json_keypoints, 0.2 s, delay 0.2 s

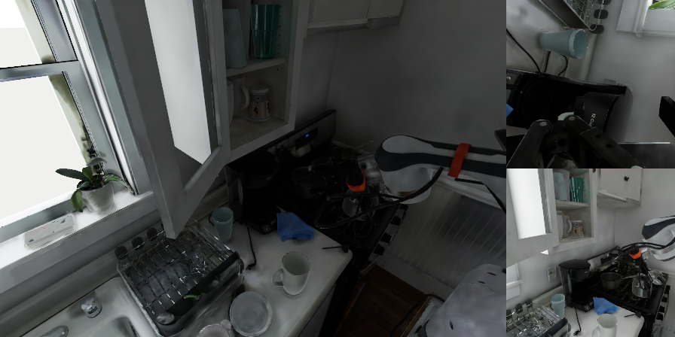R 494 101 378, 70 53 -47, 36 31 88, 74. Camera 100 621 855, 66 -50 -56, -60 -80 0
{"arm": {"points": [409.3, 37.5, 435.0, 476.5, 86.9, 336.9, 510.5, 115.5, 419.3]}}

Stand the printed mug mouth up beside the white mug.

{"arm": {"points": [444.0, 68.0, 524.7, 530.8, 77.3, 429.8, 554.1, 131.5, 503.3]}}
